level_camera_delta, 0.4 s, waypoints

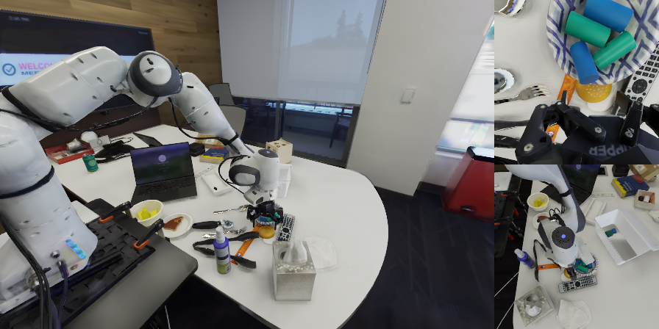R 62 617 620, -1 100 0, 99 1 -17, 86. Camera 654, -1 46 89, 100 2 0

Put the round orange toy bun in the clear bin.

R508525501499503499501
